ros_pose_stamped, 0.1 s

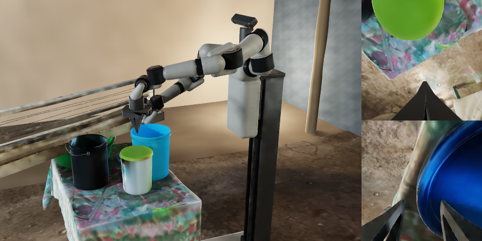R 392 -254 27, -1 -1 -100, 90 44 -1, 41. L 543 206 311, 1 -1 -100, -87 49 -1, 0. Camera 880 1716 912, -30 -89 -34, -95 32 0
right_pose: {position: {x: 0.3916, y: -0.2539, z: 0.0273}, orientation: {x: -0.528, y: -0.849, z: 0.007, w: 0.000}}
right_gripper: {position: 0.0411}
left_pose: {position: {x: 0.5427, y: 0.2056, z: 0.3105}, orientation: {x: -0.507, y: 0.862, z: -0.004, w: 0.001}}
left_gripper: {position: 0.0000}

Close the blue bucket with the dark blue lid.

right_pose: {position: {x: 0.3925, y: -0.2538, z: 0.0195}, orientation: {x: -0.528, y: -0.849, z: 0.004, w: 0.000}}
right_gripper: {position: 0.0421}
left_pose: {position: {x: 0.5427, y: 0.2057, z: 0.3103}, orientation: {x: -0.507, y: 0.862, z: -0.004, w: 0.000}}
